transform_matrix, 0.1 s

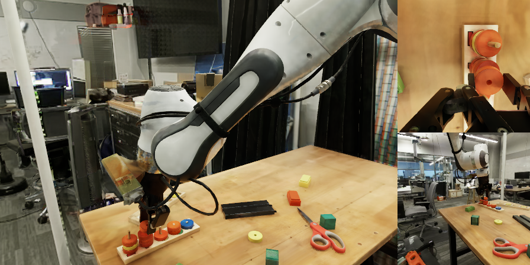R 629 150 70, 22 6 -97, 96 -16 21, 35. Camera 123 459 447, 70 -67 -25, -70 -71 -2
matrix: 0.143 0.964 0.223 0.629 0.985 -0.161 0.062 0.150 0.095 0.211 -0.973 0.070; gripper: 0.035

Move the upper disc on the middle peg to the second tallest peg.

matrix: 0.139 0.962 0.235 0.629 0.986 -0.156 0.056 0.150 0.091 0.224 -0.970 0.069; gripper: 0.000
